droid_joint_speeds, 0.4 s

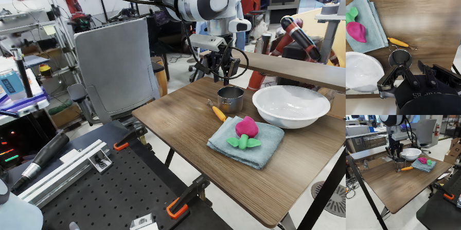R joints 19 47 -10 -89 10 136 5, 687 135 102, 0 1 -100, 0 100 1, 44. Camera 187 -326 419, 42 72 -55, 80 -58 -14

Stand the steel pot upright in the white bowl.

[0.00, 0.02, 0.00, 0.00, 0.01, 0.01, -0.01, 0.49]
